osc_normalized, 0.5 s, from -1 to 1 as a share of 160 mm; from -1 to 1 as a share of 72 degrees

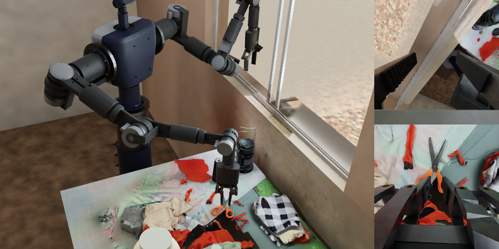R 640 -163 48, 1 -1 -100, 90 43 0, 23. L 420 418 361, 2 0 -100, 3 -100 0, 74. Camera 1221 -1292 1297, -47 68 -56, 82 57 0

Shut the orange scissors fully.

[-0.096, 0.062, -0.072, 0.000, 0.010, -0.067, -0.29, 0.000, 0.000, 0.000, 0.000, 0.000, 0.000, -0.98]
